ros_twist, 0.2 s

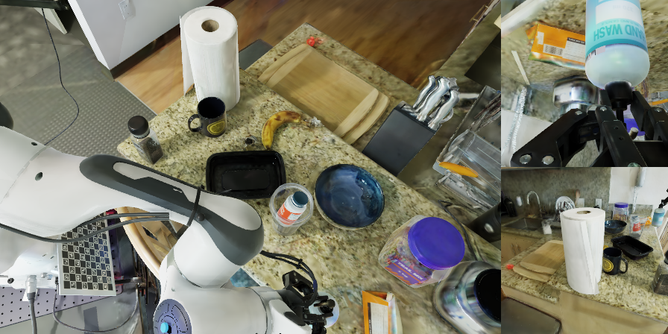R 626 -365 197, 70 -6 -71, 4 100 -4, 26. Camera 460 -380 887, 15 44 -89, 96 -27 2

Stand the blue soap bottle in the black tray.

twist: {linear: {x: 0.000, y: -0.001, z: -0.002}, angular: {x: 0.03, y: -0.01, z: -0.03}}
gripper: {position: 0.014}
